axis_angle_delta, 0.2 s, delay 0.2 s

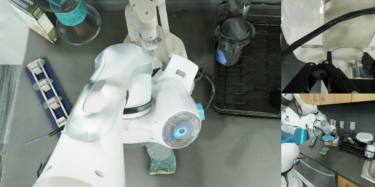R 652 49 97, 64 20 -74, -29 96 1, 57. Camera 323 -10 888, 31 11 -95, 3 -99 -10

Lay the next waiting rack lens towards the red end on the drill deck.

position: 0.7 -0.2 -0.5; rotation: -0.73 -0.58 -0.37 0.9; gripper: 1.7
